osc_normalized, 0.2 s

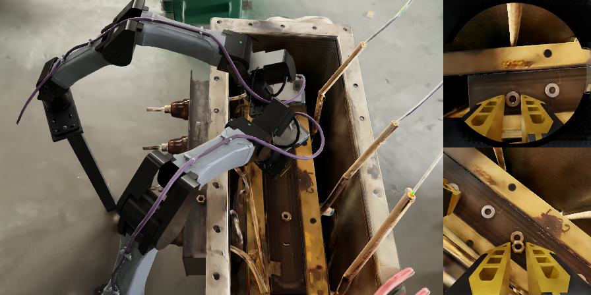R 448 -104 750, 43 11 -89, 27 -96 1, 18. L 504 27 738, 38 -18 -91, -44 -90 -1, 21. Camera 127 -543 1702, 19 47 -86, 93 -38 0

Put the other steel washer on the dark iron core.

[0.000, 0.000, 0.000, 0.000, 0.000, 0.000, 1.00, -0.001, 0.001, -0.002, 0.008, 0.006, -0.006, 1.00]
